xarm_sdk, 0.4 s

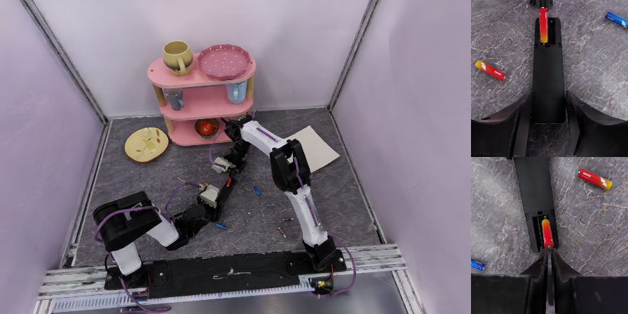R 344 -38 49, -40 41 -82, 67 74 5, 3. L 244 24 25, 79 -52 -32, -55 -83 0, 38. Camera -176 -25 925, 57 -3 -82, -7 -100 -1
right.set_servo_cartesian([344.2, -38.4, 48.7, 176.6, -35.2, 140.2])
right.set_gripper_position(27)
left.set_servo_cartesian([243.8, 23.6, 25.2, 179.3, -71.1, -32.8])
left.set_gripper_position(376)

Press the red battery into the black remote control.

right.set_servo_cartesian([354.4, -47.8, 44.4, 177.0, -35.3, 138.9])
right.set_gripper_position(25)
left.set_servo_cartesian([242.9, 22.9, 22.5, 180.6, -69.8, -34.9])
left.set_gripper_position(1)
